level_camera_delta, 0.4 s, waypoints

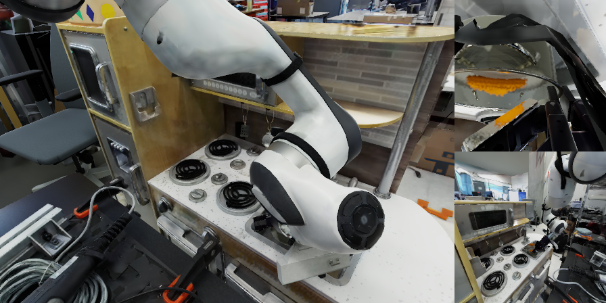R 85 480 439, -18 71 68, -97 -1 -24, 7. Camera 509, -3 54 84, 100 5 0

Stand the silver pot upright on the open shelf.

R488348499505502501493
